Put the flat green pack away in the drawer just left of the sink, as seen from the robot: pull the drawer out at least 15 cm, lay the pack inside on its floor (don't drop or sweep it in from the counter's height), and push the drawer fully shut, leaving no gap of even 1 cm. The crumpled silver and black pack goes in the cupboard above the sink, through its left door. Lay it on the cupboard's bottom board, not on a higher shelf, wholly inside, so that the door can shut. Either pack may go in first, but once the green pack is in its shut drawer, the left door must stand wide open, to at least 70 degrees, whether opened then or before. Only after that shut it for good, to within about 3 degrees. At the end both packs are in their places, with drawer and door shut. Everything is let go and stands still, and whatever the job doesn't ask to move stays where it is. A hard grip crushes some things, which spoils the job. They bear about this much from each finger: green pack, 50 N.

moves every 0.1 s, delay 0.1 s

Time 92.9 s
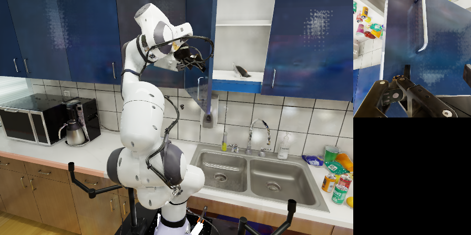C522 R527541489559562551435500576074e481586373

R539491512502499497500
R541491515502499497500
R542491517502499497500
R546491520502499497500
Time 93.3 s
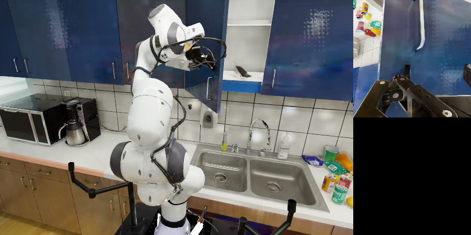C522 R538541493559562551435500576074e483583375

R537491516502499497500
R537491519502499497500
R537491522502499497500
R541490525502499497500
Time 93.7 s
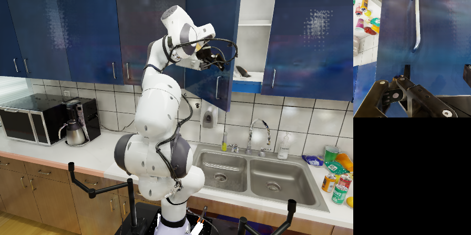C522 R548541498560562551436500576074e485580378

R533489520502498498500
R534489523502498498500
R535487526502498497500
R539485530502499497500
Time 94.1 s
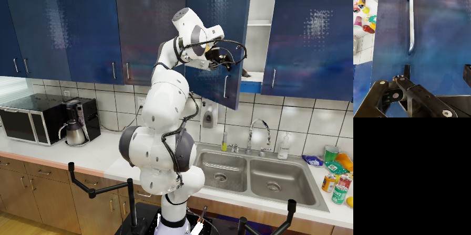C522 R558542505559562551435499576074e488576382

R531485523501499497500
R531485527501499497500
R531484531501499497500
R532484533502499497500
